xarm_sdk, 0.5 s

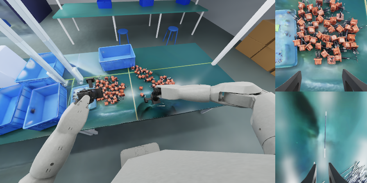R 508 -201 66, 0 -1 -100, 100 2 0, 17. L 565 256 304, 65 0 -76, 0 -100 0, 57. Base. Head -12 57. Camera 170 45 851, 53 -12 -84, -20 -98 2
right.set_servo_cartesian([507.8, -201.0, 66.4, -180.0, 0.6, 91.0])
right.set_gripper_position(161)
left.set_servo_cartesian([565.5, 255.6, 304.1, -179.9, -40.6, 0.1])
left.set_gripper_position(537)
base.move(0.0, 0.0, 0.0)
head.move(-11.7, 57.4)

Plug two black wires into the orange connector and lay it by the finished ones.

right.set_servo_cartesian([509.6, -202.1, 51.1, -180.1, 0.7, 90.8])
right.set_gripper_position(170)
left.set_servo_cartesian([565.6, 255.5, 304.4, -180.0, -40.6, 0.2])
left.set_gripper_position(547)
